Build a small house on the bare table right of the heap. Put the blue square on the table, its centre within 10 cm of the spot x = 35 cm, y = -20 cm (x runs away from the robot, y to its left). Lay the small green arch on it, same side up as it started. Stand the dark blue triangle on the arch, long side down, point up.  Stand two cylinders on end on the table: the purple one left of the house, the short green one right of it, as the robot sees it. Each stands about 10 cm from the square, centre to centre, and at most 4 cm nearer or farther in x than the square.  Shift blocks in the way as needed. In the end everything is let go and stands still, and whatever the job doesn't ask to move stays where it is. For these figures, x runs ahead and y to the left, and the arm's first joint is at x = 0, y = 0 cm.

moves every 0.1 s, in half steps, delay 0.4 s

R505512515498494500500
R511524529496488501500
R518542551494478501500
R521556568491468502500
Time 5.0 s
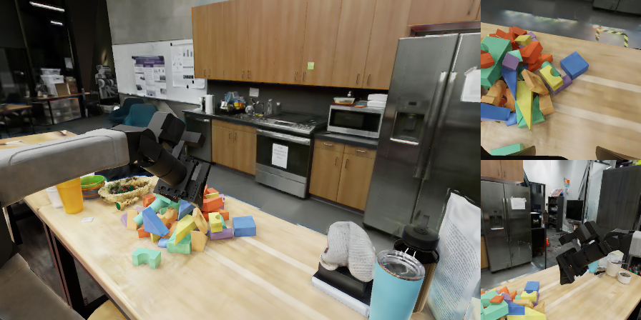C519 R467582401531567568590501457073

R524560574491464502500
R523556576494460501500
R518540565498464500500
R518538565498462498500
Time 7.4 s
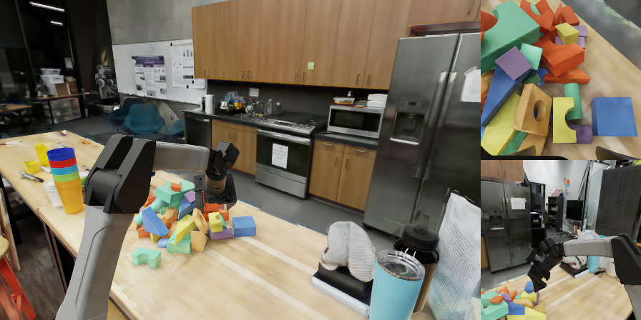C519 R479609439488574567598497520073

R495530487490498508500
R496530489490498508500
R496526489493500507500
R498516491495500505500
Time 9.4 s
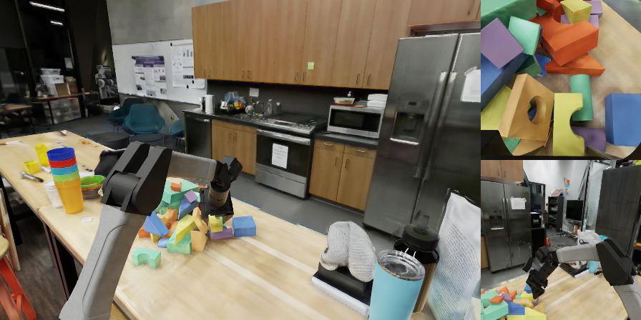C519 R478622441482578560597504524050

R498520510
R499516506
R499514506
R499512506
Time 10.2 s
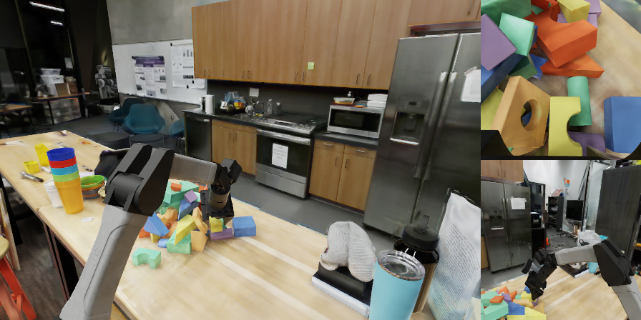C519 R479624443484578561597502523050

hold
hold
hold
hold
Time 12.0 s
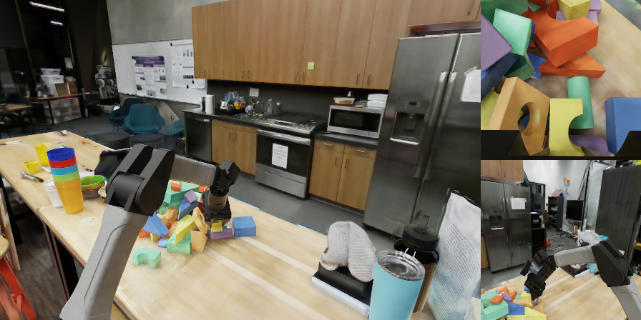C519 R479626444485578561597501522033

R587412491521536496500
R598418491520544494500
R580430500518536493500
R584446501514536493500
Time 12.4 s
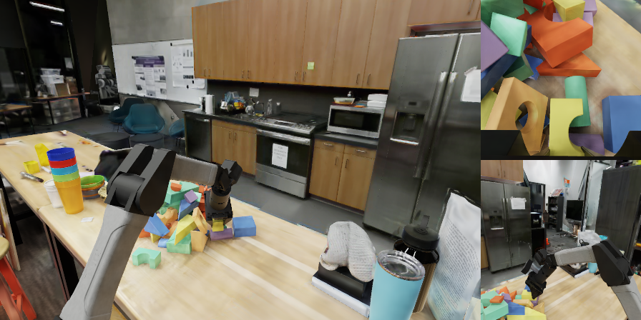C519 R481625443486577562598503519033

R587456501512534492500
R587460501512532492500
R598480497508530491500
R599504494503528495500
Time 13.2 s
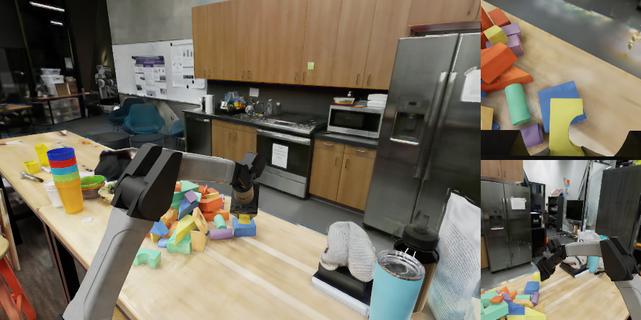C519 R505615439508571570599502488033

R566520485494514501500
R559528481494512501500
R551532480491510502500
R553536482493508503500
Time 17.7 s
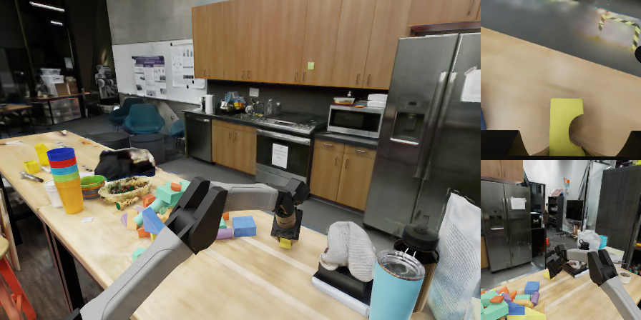C519 R538635434521575563595501468033

R495470493
R491452492498500498500
R483428494497504495500
R478406500496508489500
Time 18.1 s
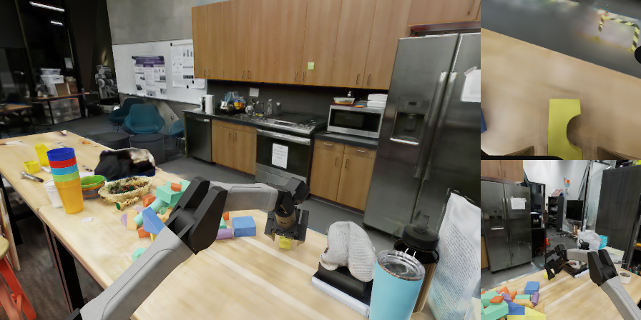C519 R538634434521575563595501468075

R463394511502516488500
R445390528507522487500
R427416540513526495500
R425448548517528497500
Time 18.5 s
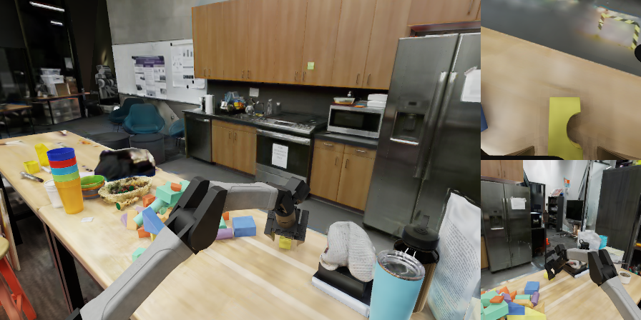C519 R538633433521576562594500467075

R442474535516526501500
R446488534514526503500
R448484536514526501500
R447474538515524499500
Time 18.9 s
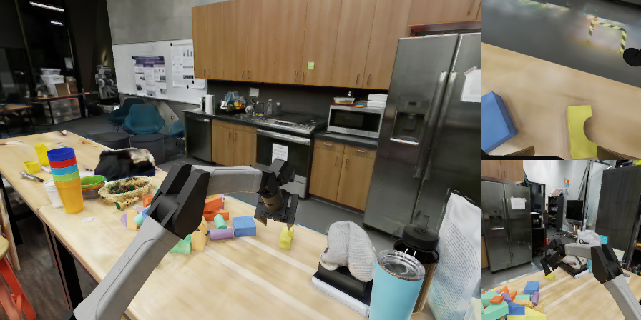C519 R529621438529573562592496460075

R447466540515520497500
R450462543513514495500
R458464534511512494500
R469468522509512496500
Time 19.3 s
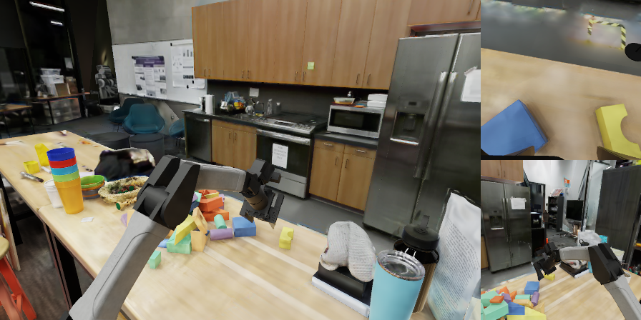C519 R518624444533572561588500452075

R480474510507512497500
R483476505505510497500
R483476503504508499500
R481478504502506498500
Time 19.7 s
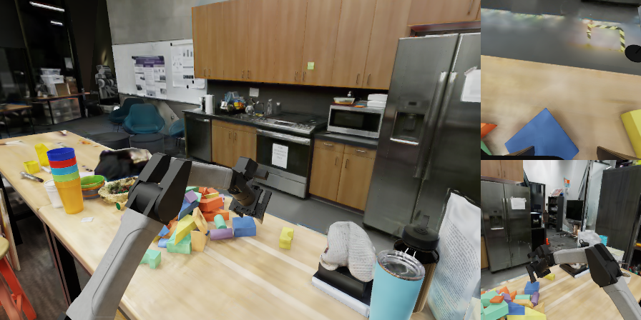C519 R510624452536569562586501449075

R479480504
R478482506
R480482506
R483482505
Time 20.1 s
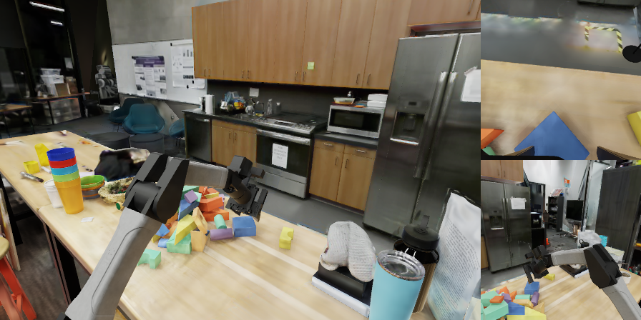C519 R508623454539568562584501446075

R487482502
R492482498
R495482497
R496482497
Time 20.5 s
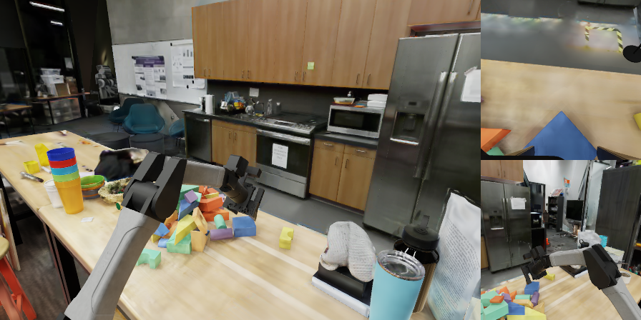C519 R505623456539568562584501446075

R496482497
R496482497
R495484497
R495484497
R495484497
R496490497
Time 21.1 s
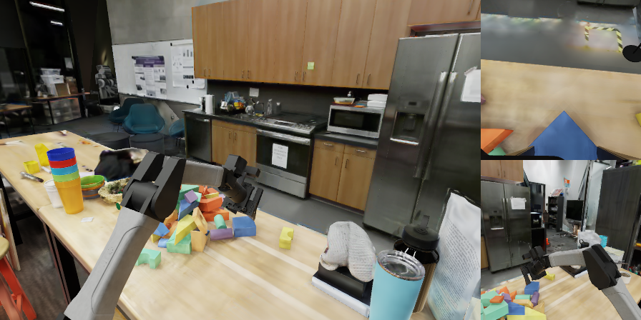C519 R504623456540568561584501445075

R497500495
R499510494
R499514496
R498510498
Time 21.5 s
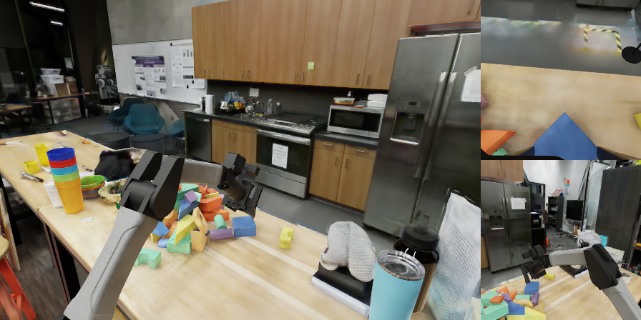C519 R504621456541567562583501445075

R500506498
R500506498
R500506498
R500504500
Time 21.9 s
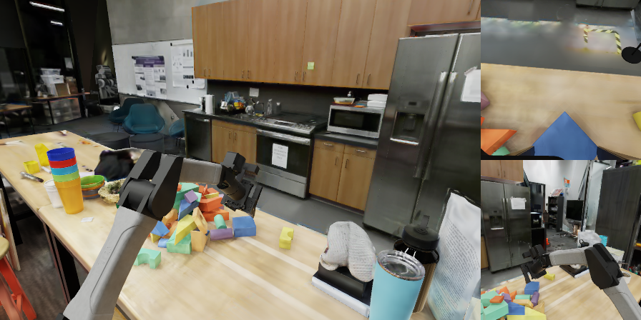C519 R504620456541567562583501445075

R500504500
R500504500
R500504500
R500504500
R500504500
R500504500
R500504500
R509510518
R520514535
R531524559
R534540566
R525558550
R514570529491500502500
R506572509491500504500
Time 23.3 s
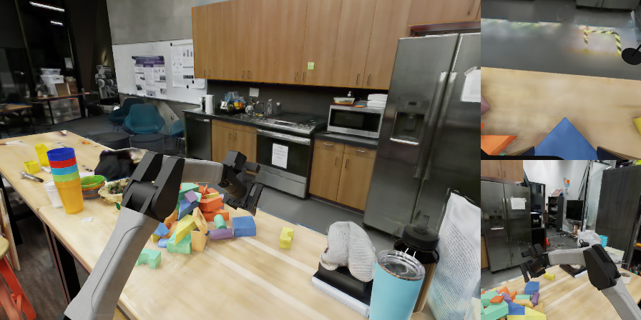C519 R506620459541566563583501445075

R503566505493500503500
R504552499
R505540495
R507536483500496500500
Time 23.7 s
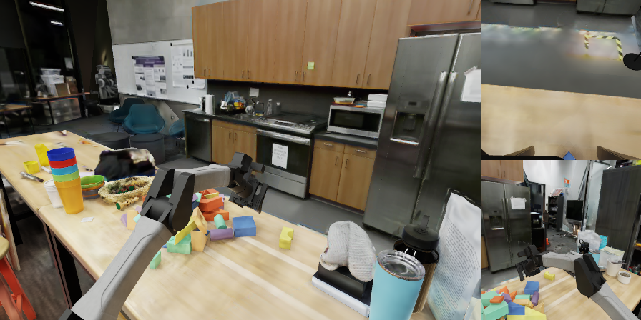C519 R510625468541565563583501445075

R508526471500494500500
R512496460502486498500
R518486442500482500500
R525486426500474500500
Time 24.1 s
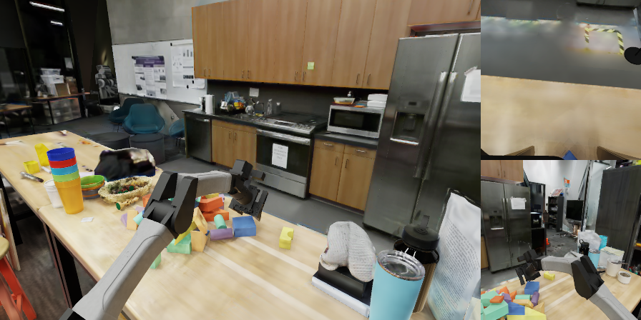C519 R510633467540569561583501444075

R532484415498468498500
R528484434501474496500
R523484435499470496500
R513484435499464496500
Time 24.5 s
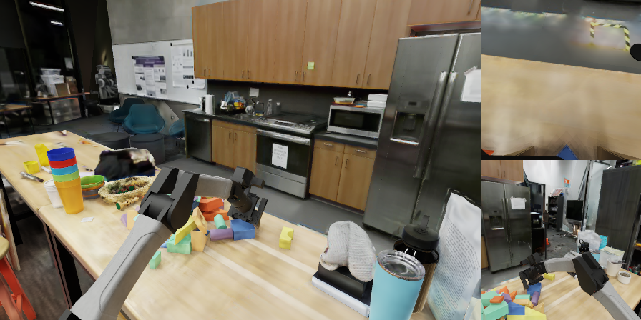C519 R509636461535570562587502450075

R506484440499464496500
R506484428499462496500
R504484419496458497500
R498486428496462497500
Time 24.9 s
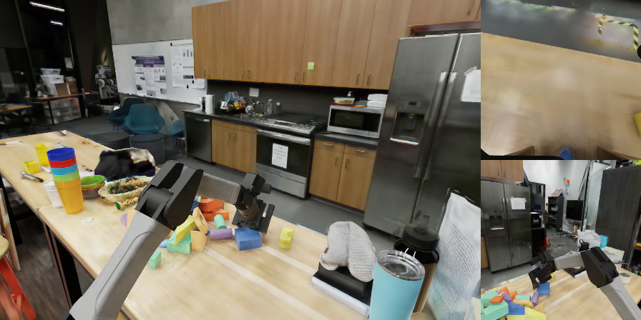C519 R512636449527572564591502460075

R495486425495458497500
R488488420495454497500
R486488430496458499500
R485488422494456499500
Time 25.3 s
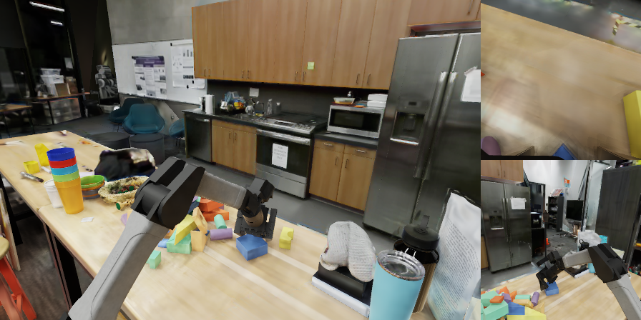C519 R513636438516573566597502475075

R484488419494454499500
R482488429496460497500
R482488429496462499500
R484488436496464497500
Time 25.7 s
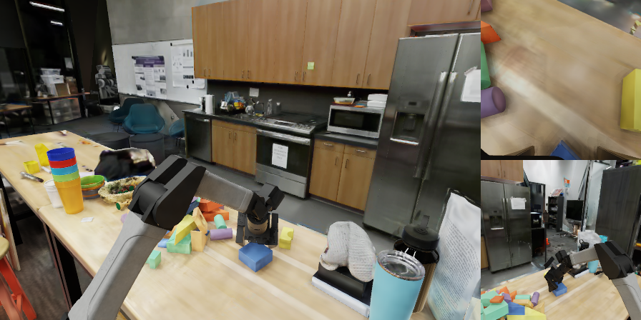C519 R513635427504575566600502492075

R485488442498466498500
R486488448498472498500
R488488459498478500500
R491488465498482500500
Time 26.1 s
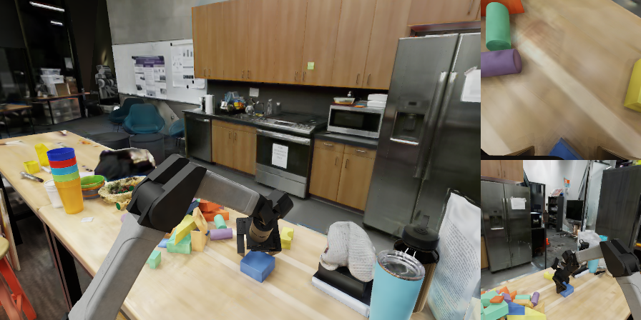C519 R512635416492577563600502510075

R491488472500484500500
R495486473500486498500
R499484473500488498500
R500484471500490498500
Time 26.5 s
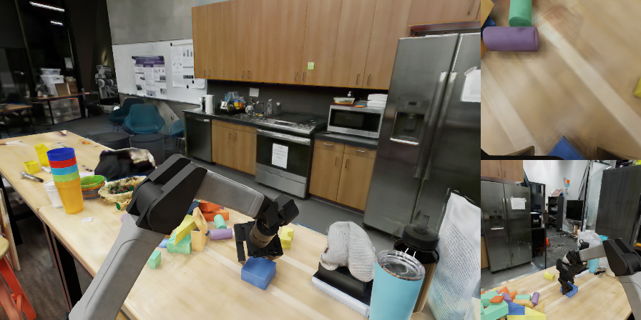C519 R511635409485578560598502522075

R502484472500490498500
R503484476500492498500
R503484484502494498500
R504482491
